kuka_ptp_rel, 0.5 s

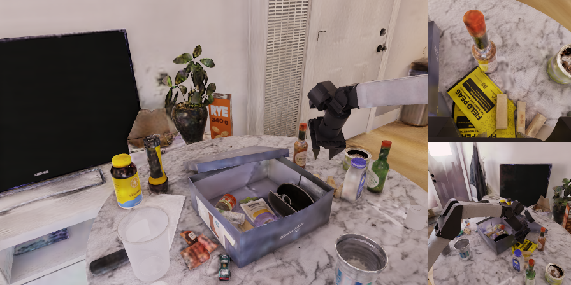R joints -15 137 118 -41 19 27, 527 -174 129, 39 -43 -82, -73 -68 1, 42. Camera 181 599 586, 66 -60 -45, -69 -72 -4

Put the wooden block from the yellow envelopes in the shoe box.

PTP_REL {A1 -1.95, A2 11.26, A3 4.86, A4 7.66, A5 -0.83, A6 -1.70}
GRIP(41.3)
